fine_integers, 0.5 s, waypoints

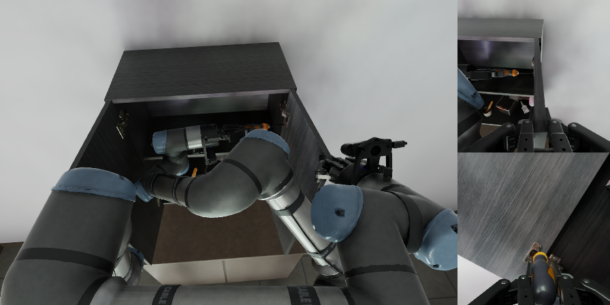R 536 -150 557, 10 -99 0, 85 8 -52, 31. L 308 -305 670, 85 8 -53, 9 -100 0, 17. Camera -44 -53 1156, 63 -2 -78, -6 -100 -3
53606,-14974,55680,8050,16136,-15291,3058,30838,-30467,66984,-27030,-1283,-15030,1664

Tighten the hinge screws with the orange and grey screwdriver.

53713,-15137,55578,12404,11021,-9763,1299,30839,-30484,66985,-27010,-1280,-15044,418
